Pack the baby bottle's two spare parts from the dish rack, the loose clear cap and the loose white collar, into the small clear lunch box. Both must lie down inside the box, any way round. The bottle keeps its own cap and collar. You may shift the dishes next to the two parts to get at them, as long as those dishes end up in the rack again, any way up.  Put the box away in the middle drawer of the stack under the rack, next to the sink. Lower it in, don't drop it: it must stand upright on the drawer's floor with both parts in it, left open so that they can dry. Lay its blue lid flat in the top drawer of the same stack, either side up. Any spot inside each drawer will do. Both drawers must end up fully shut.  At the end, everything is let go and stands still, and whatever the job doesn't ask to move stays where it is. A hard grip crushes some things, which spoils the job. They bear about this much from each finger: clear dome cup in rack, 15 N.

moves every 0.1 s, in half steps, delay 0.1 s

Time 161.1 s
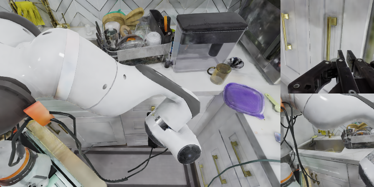C552 R532656339498568573496427568020e443536290

R457488454479502504540
R463510460485502505540
R469518459487502506540
R476514458488502505540
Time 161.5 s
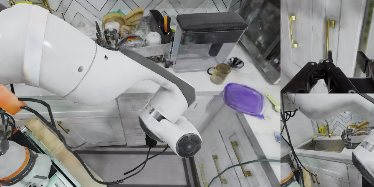C552 R529653338498571570496430571051e438531290

R481506468491502504533
R488496481495502501524
R494492494497500501515
R497492501498500499507
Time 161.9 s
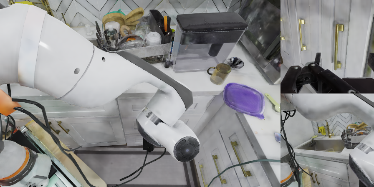C552 R527655333497574567498433574084e437530290

R499498502
R501502503
R502504501
R503504499
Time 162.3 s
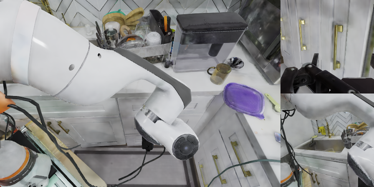C552 R526654333498575566498433575088e435529290

R504502500
R504502500
R504502500
R504502500
R504502500
R504502500
R504502500
R504502500
R504502500
R504502500
R504502500
R504502500
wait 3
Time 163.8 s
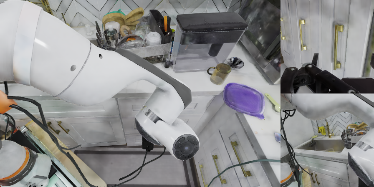C552 R527654333498575566498434575088e436530290

hold
hold
hold
hold
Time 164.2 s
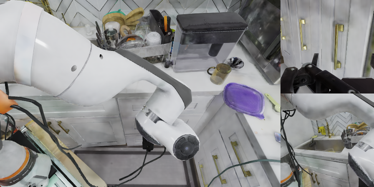C552 R527654333498575566498434575088e436530290

done
